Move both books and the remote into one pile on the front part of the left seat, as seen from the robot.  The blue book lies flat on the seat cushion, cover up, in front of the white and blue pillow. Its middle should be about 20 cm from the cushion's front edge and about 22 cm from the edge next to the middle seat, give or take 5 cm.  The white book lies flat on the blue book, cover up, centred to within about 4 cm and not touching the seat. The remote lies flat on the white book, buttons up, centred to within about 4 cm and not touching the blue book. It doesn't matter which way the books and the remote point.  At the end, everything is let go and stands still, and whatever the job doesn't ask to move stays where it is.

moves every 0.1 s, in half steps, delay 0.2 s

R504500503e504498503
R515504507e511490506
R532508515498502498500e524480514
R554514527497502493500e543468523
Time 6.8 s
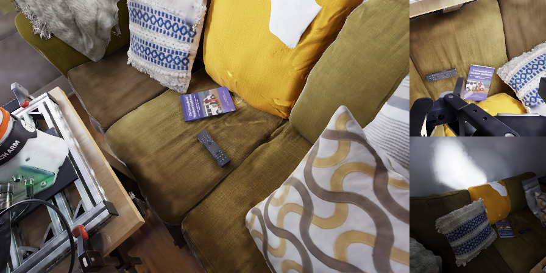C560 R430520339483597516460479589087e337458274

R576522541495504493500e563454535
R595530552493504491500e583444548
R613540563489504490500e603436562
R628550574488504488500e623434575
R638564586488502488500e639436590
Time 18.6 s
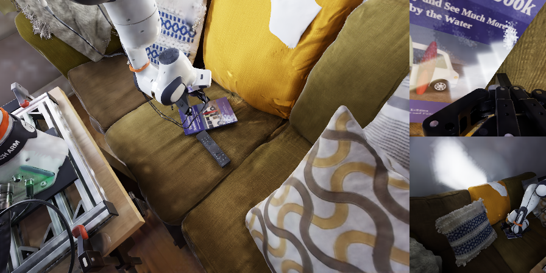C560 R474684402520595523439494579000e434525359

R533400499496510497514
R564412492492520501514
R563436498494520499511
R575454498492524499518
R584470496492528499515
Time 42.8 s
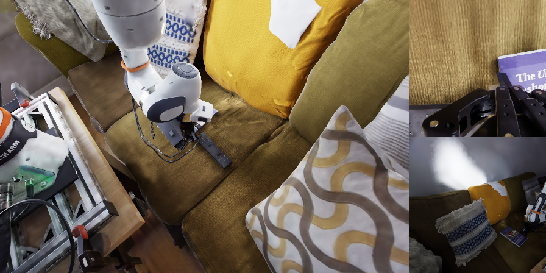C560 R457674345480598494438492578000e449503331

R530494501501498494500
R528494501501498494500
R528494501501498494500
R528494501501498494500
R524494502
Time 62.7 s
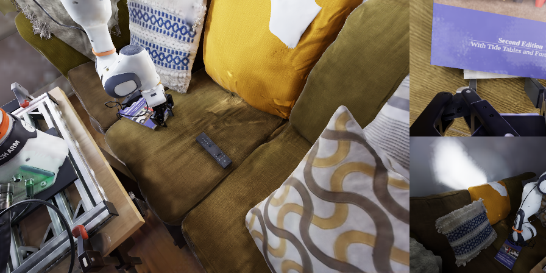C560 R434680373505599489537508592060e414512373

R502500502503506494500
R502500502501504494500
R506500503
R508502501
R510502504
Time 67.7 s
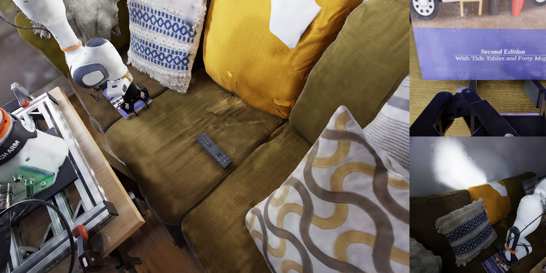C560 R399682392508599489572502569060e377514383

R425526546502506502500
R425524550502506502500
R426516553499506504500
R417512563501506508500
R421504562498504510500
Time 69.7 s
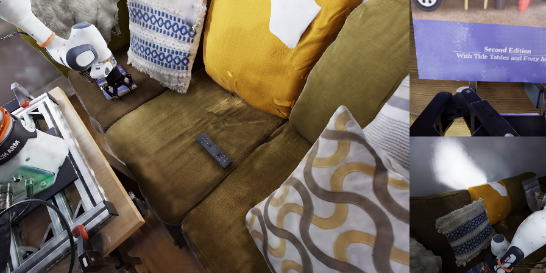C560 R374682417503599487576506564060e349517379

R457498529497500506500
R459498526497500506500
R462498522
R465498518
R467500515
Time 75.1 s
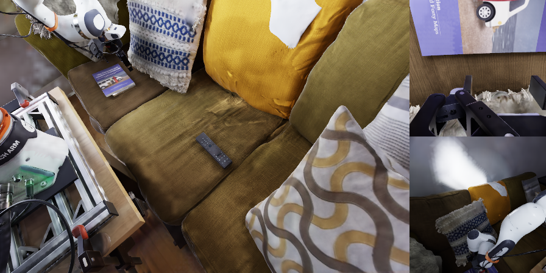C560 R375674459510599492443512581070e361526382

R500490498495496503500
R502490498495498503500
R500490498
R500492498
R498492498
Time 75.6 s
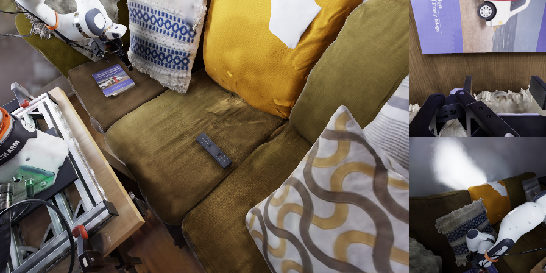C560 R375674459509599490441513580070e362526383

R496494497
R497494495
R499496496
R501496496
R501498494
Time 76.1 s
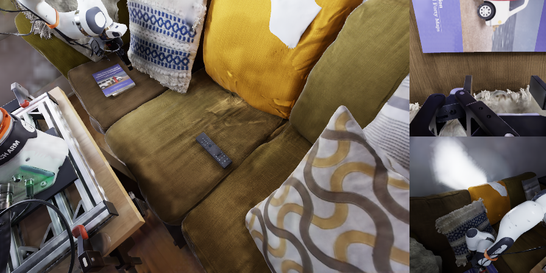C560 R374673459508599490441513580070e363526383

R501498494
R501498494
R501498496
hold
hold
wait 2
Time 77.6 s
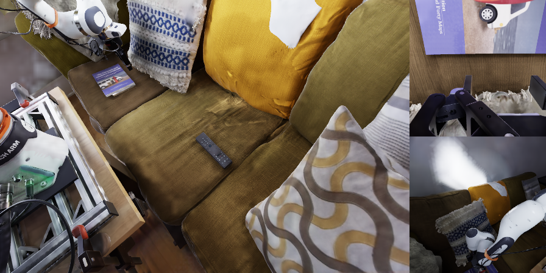C560 R374673459509599490441513579070e362526382

R501556506512500488500
R501556508510500487500
R504550513510500489500
R505546517509500493500
R505540521507500495500
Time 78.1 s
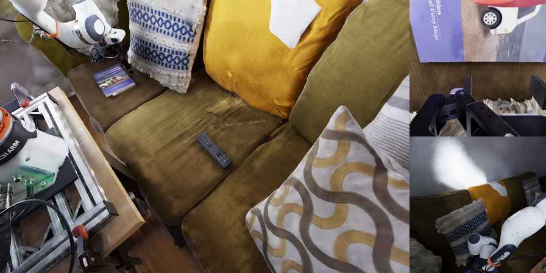C560 R374679457515599493440514579070e359530382

R505536521507502497500
R505536521507502497500
R501536520506502499500
R501538518
R501532518
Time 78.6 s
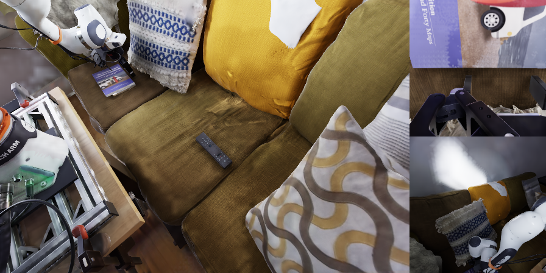C560 R374683457516599495440514579070e359534381

R503526519
R503522519
R503520519
R503520517
R504518515
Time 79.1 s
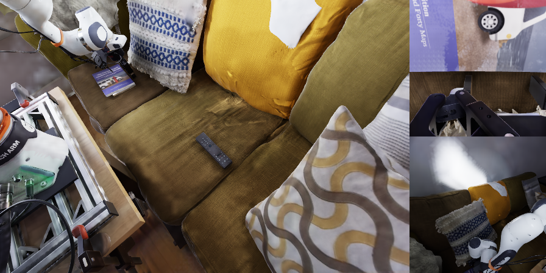C560 R374685458516599495440514579070e359536381

R502516512
R503514509
R501514506
R501512504
R502512502
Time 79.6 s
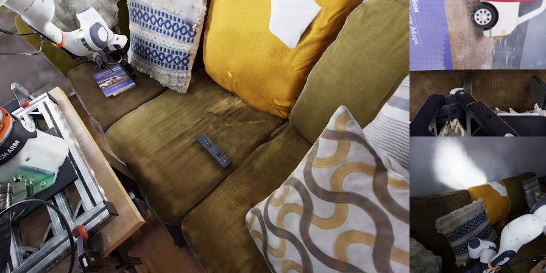C560 R374686459516599496441513580070e359537381

R502512502
R502512500
R502512500
R502512500
R502512500
R502512500
R502512500
R500512500
R493508493
R486504488
R477500482
R470496475
R459494467
R448492457502498502500
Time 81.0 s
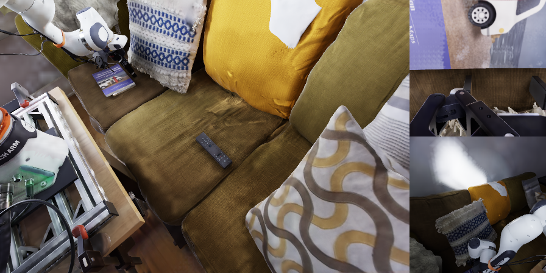C560 R374686460517599498441512580070e358537381

R439490449
R435490443499498504500
R429488438499498506500
R426488433499498508500
R425488429498498510500
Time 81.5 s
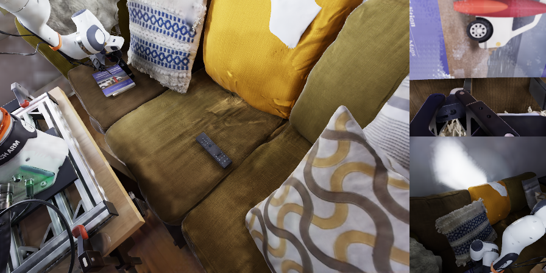C560 R371685458517598502440509579070e356535380

R425488427498500510500
R427486425496500510500
R426486423496500510500
R424486421494500509500
R424484421494502509500
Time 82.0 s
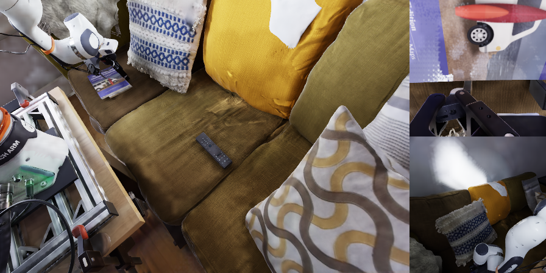C560 R363684454515599507437504578070e352530380

R424484421495502507500
R426484421495502507500
R428484421495502507500
R432484424495502507500
R443486430493502507500
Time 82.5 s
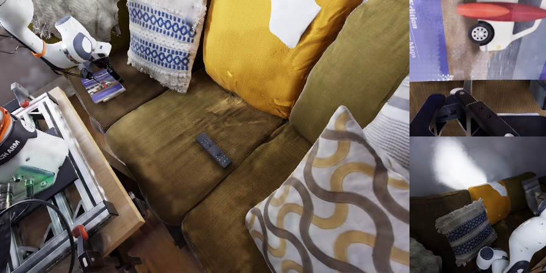C560 R356683449513599508436502577070e349526379

R448488435493502505500
R452488437493502505500
R453490442495502505500
R455490442495502505500
R455488444495502505500
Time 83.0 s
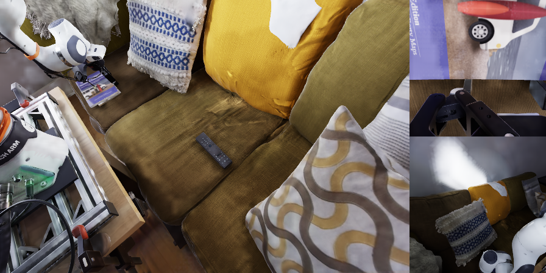C560 R352682445512599509436501577070e346524378

R455488444495502505500
R458488446493502505500
R463488451493502505500
R467488454493502503500
R472488459495502503500
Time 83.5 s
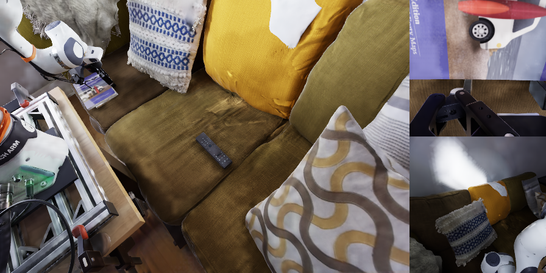C560 R349682442511599509436500576070e345523378

R474488459495502503500
R474488461495502503500
R478488464493502503500
R485492471
R497494483
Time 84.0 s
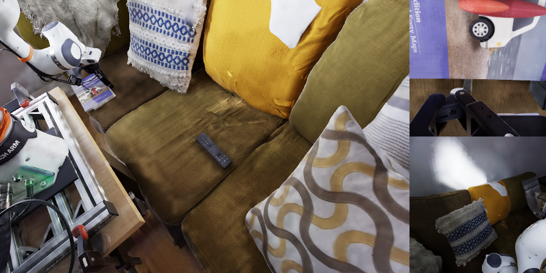C560 R346681439510599508437500577070e344522377

R509496497
R515496507
R516496511
R514496512
R512496512
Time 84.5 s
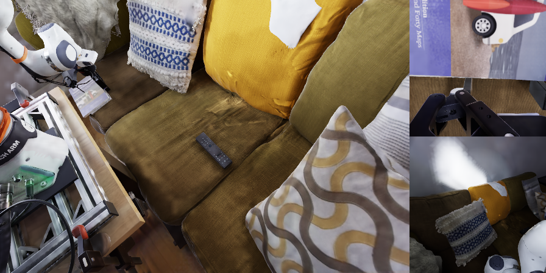C560 R344681435509599506437501577070e343520377

R508498511
R503500507
R499502504
R497502504
R497502504
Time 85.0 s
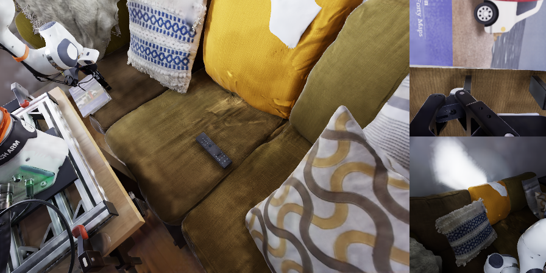C560 R346680437509599506437501577070e343519377

R497502504
R497504504
R498504502
R498504502
R500504500
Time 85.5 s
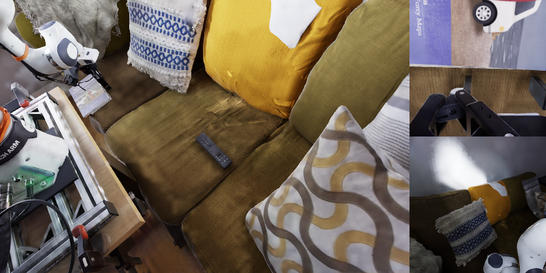C560 R345680437509599506437501577070e343519377

R500504500
R500504500
R495504495
R489504492502500500500
R484504487
R478504484
R480502485504502501500
R482502485
R484500485506504501500
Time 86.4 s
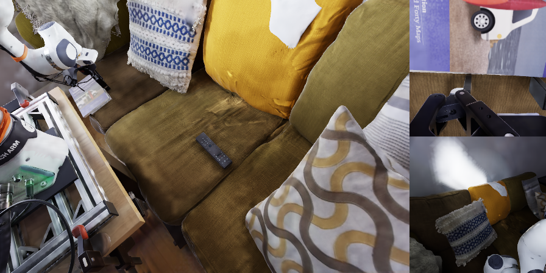C560 R343680436509599505436502577070e343519377

R485500483506504501500
R481500481506504501500
R481500479506504501500
R479500478506506501500
R479498478506506501500
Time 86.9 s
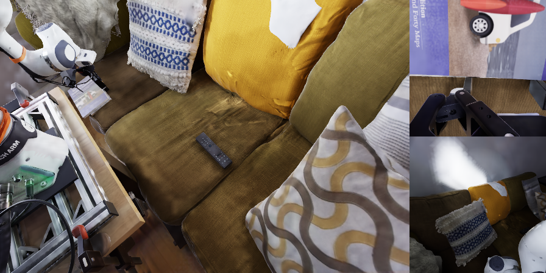C560 R341681435508599506435501576070e342519376

R481498479506506501500
R481498481506506501500
R483498481506506501500
R487496484506506501500
R488496486506508501500
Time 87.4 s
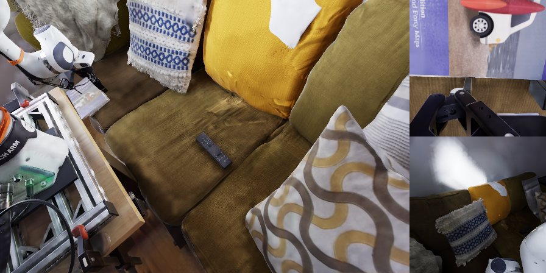C560 R340681434508599506435501576070e341519376

R490496486504508501500
R490496486504508501500
R490496486504506501500
R490496488504506501500
R492496489
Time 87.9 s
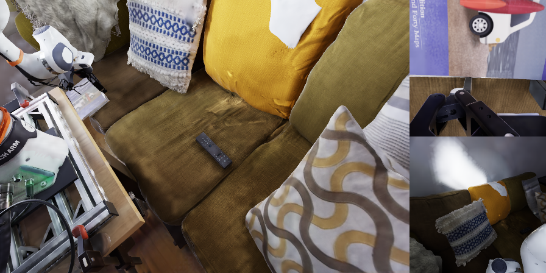C560 R339681433508599508436500577070e340519375

R493496491
R497498493
hold
hold
R504498503
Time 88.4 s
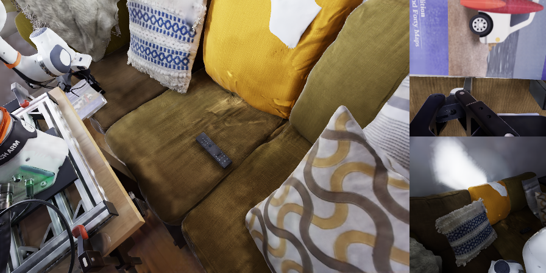C560 R338681431508599509437499578070e339519375

R503498505
R503498505
R503498505
R503498505
R503498505
R503498505
R509496508
R514494511
R513464510
R509436508
R496422499498488489500
R488418488493478479500
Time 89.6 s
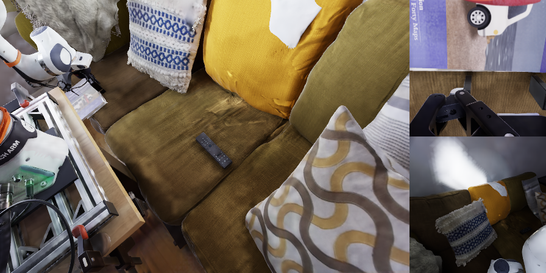C560 R339678433508599509439498579070e337516374

R477424478491468470500
R468432470490462464500
R466440470490460460500
R470446471491462458500
R472452475493462458500
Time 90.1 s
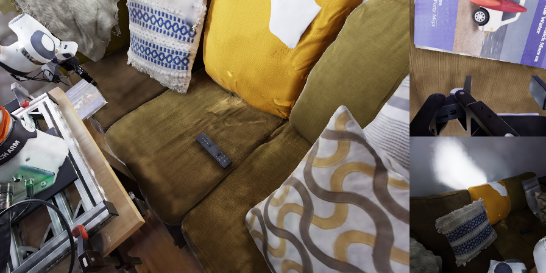C560 R334665431520598507426510566070e328507365

R471458477493464458500
R465464476494462461500
R460468475494462461500
R452478474495462459495
R445486475497462459495
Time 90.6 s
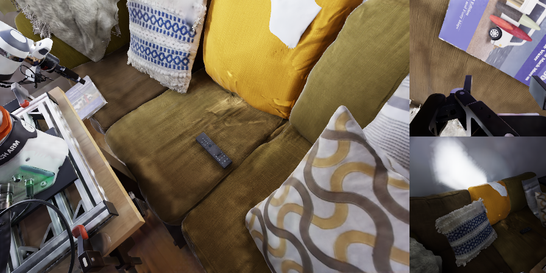C560 R326658423540591508417532545070e313505351

R441496478497460459494
R438504482499460459500
R438508484499460457500
R435508487501458458500
R435508489501458458495
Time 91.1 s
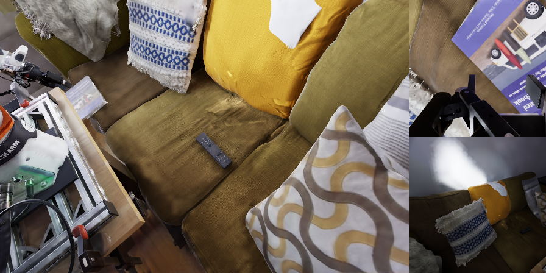C560 R314655412558581514419555520063e304509337

R433508489501458458495
R436514493501456460495
R438518496501456460500
R443532499499454459500
R447544499497454459500
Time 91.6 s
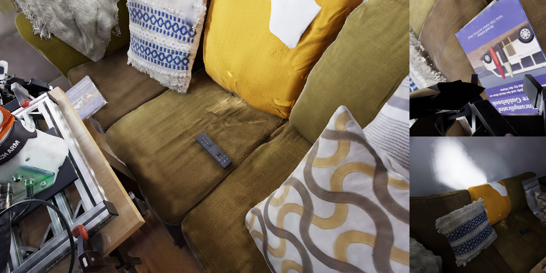C560 R305656406569568525429571502056e299517328

R457562505496456461500
R465570513496460465500
R473570518497464469500
R478564523498470475500
R480554523499474480500e518588513
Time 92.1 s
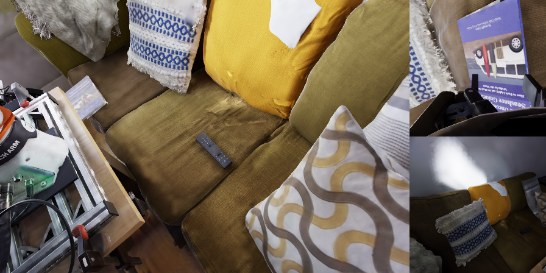C560 R300664402574555538447583484056e297531322

R478542521501478482500e520574515
R479536517500482486500
R481532517500486488500
R483530515500486490500
R483532515500486490500
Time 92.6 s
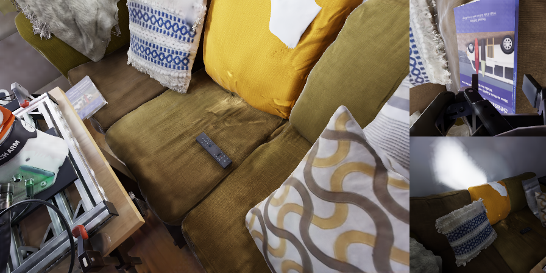C560 R299671403575548545457587478056e299541323

R486532514500486490500e521550520
R486526512499488492500e518540523
R486522510501492494500
R486514512
R486510512
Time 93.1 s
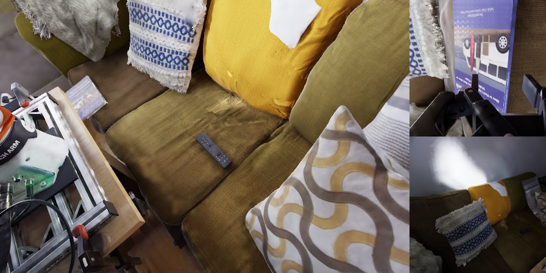C560 R299674404575546548462589474056e300546324

R486510510504496499500
R489512508504496499500
R489512506
R491510505
R491504505
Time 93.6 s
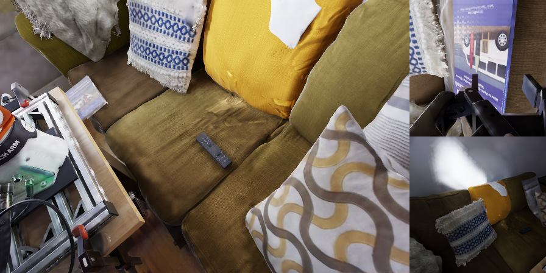C560 R298675405575545550464590474056e301547326

R493500503
R496498501
hold
hold
hold
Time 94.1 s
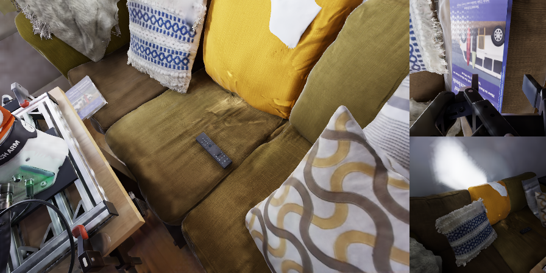C560 R297675406574544551463590475056e302549326

R502498498
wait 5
R519512507
R536524516500500498500
R534524516
R535528522
R530528525e516518525
R520526524e516514527
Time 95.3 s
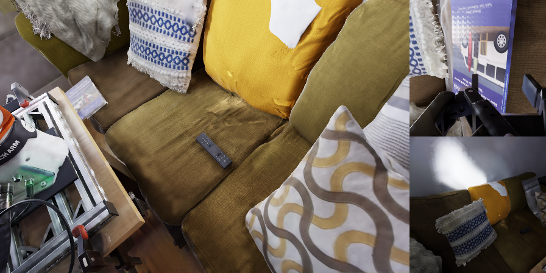C560 R303677407576542549465591476056e303551328

R518522523
R515520521
R513516518
R508514511
R509514510e507500517
